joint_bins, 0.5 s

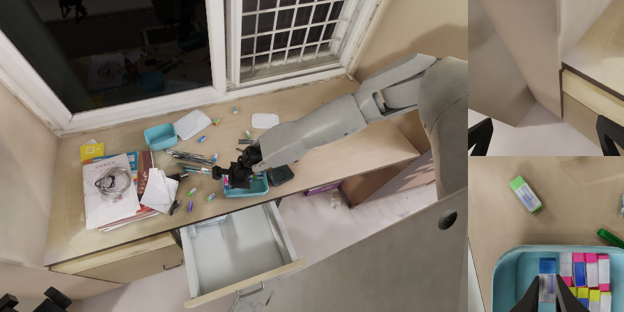R joints -19 -69 67 100 -54 -31 0, 402 -340 49, 29 22 -93, 62 -78 1, 14. L joints -5 8 -1 -97 1 40 0, 607 271 154, 80 5 -60, -3 -99 -12, 89. Torso joints -203. Base. Head -57 58. Camera 183 -18 866, 29 -45 -84, -84 -55 0

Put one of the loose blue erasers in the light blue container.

129 132 129 122 131 131 129 24 128 128 128 128 128 128 128 252 128 128 128 128 128 128
